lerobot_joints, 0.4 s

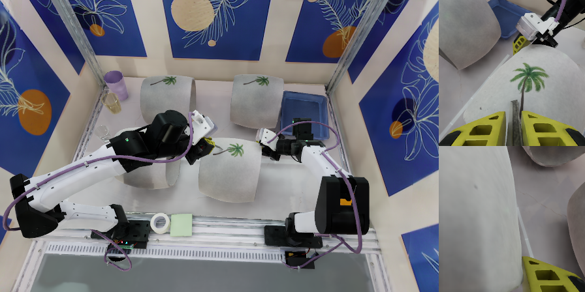R joints 1 78 42 -20 -48 -67, 304 -178 137, 37 74 -56, 93 -25 28, 11. L joints -56 69 70 -34 0 2, 207 -7 306, 46 -69 -56, -84 -55 -1, 10. Camera -180 -42 930, 51 1 -86, 3 -100 1
{"right_j1.pos": 1.0, "right_j2.pos": 78.3, "right_j3.pos": 42.1, "right_j4.pos": -19.6, "right_j5.pos": -47.7, "right_j6.pos": -66.5, "right_grip.pos": 11, "left_j1.pos": -56.0, "left_j2.pos": 69.4, "left_j3.pos": 69.7, "left_j4.pos": -33.9, "left_j5.pos": 0.2, "left_j6.pos": 1.7, "left_grip.pos": 11}

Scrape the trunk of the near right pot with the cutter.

{"right_j1.pos": 1.0, "right_j2.pos": 78.3, "right_j3.pos": 42.1, "right_j4.pos": -19.6, "right_j5.pos": -47.7, "right_j6.pos": -66.5, "right_grip.pos": 0, "left_j1.pos": -57.4, "left_j2.pos": 74.8, "left_j3.pos": 73.9, "left_j4.pos": -33.9, "left_j5.pos": 1.4, "left_j6.pos": 1.6, "left_grip.pos": 0}
